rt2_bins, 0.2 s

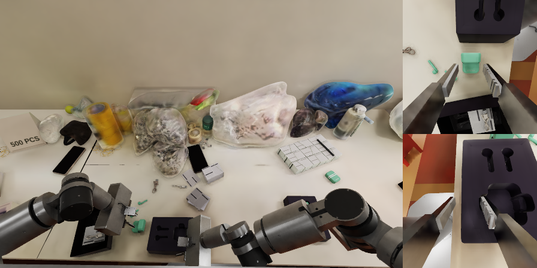R 241 92 50, 1 61 -79, 100 -2 0, 36. L 324 270 89, 0 -26 -97, -100 1 0, 36. Base. Camera 81 -3 828, 68 2 -74, 1 -100 -2

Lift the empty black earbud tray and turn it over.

0 128 128 128 128 128 128 161 128 128 128 128 128 128 142 128 128 128
